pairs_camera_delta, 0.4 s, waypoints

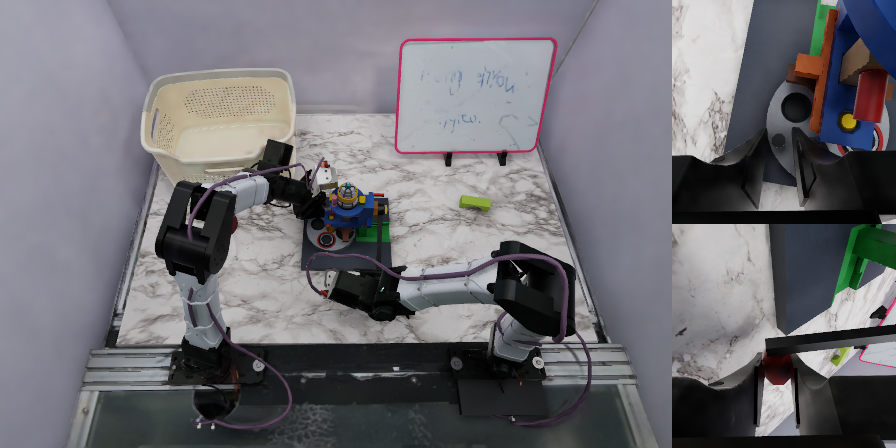R 123 127 957, 1 -16 99, 3 -99 -16, 24. L -31 -41 1039, 80 17 57, 17 86 -49, 26. Camera 940, 1 -49 -87

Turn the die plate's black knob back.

R: position x=+2 y=-35 z=-102 rotation rx=+0.0 ry=+0.0 rz=-0.1 grip=-24 | L: position x=+0 y=+1 z=+0 rotation rx=+0.0 ry=+0.0 rz=+0.1 grip=+1
